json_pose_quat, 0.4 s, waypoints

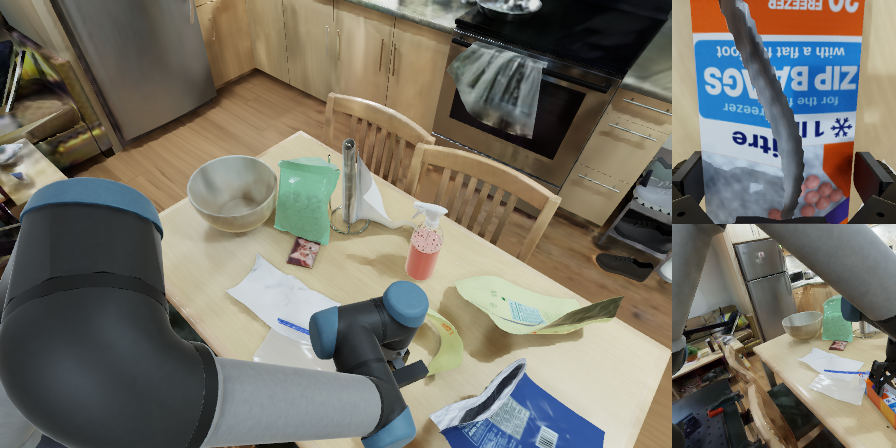R 582 -163 59, -17 7 -98, -91 38 18, 85. Camera 298 -327 917, 49 45 -75, 67 -74 0
{"arm": {"position": [0.582, -0.163, 0.059], "rotation": [0.050, 0.550, -0.830, -0.075], "gripper": 0.085}}

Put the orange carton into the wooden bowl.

{"arm": {"position": [0.568, -0.159, 0.058], "rotation": [0.031, 0.550, -0.833, -0.049]}}
